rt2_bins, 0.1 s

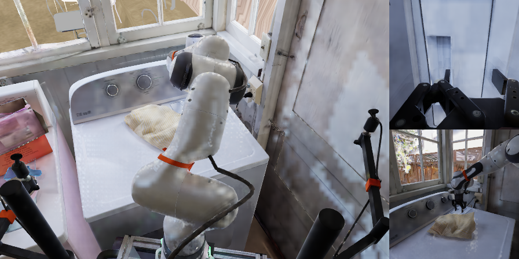R 722 95 15, -5 -1 -100, -84 -54 4, 67. Camera -377 -92 892, 72 13 -68, 17 -99 0

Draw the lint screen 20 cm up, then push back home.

0 128 128 126 128 128 128 62
